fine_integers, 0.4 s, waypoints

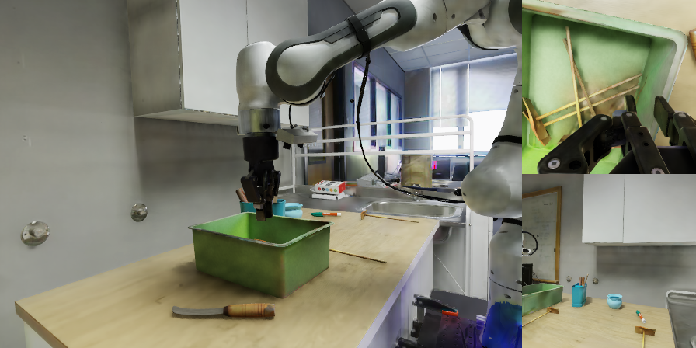R 448 266 167, 0 -4 -100, -12 99 -4, 25. Camera 75 786 292, 59 -81 -6, -81 -59 -4
44837,26623,16666,-1913,31328,-579,2547

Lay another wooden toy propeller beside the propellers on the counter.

46878,28425,16742,-1792,31302,-28,2484
